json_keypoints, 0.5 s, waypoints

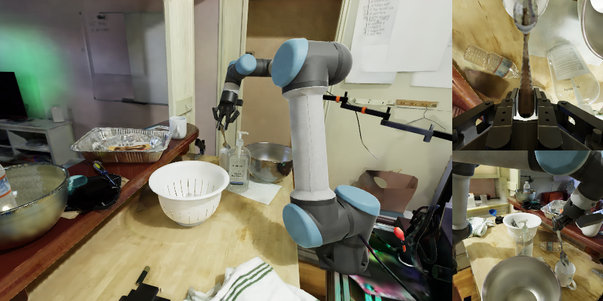R 482 -338 251, 8 49 -87, -99 16 0, 20. Camera 247 613 529, 20 -91 -37, -97 -23 4
{"arm": {"points": [472.6, -397.2, 354.6, 502.2, -341.2, 250.7, 462.3, -334.9, 250.6]}}

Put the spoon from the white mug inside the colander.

{"arm": {"points": [539.2, -198.7, 399.9, 560.2, -163.4, 286.7, 541.1, -156.6, 287.0]}}
